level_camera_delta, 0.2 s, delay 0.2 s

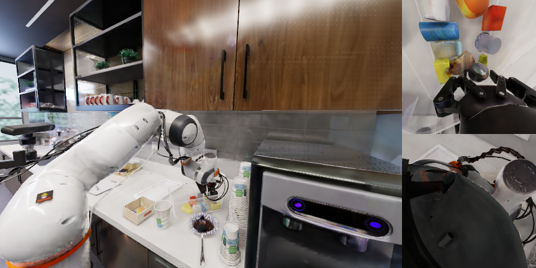R 85 514 914, 8 92 39, -38 -33 86, 66. Camera 558, 0 10 99, 100 -2 0

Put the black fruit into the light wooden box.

R499499498500500501452
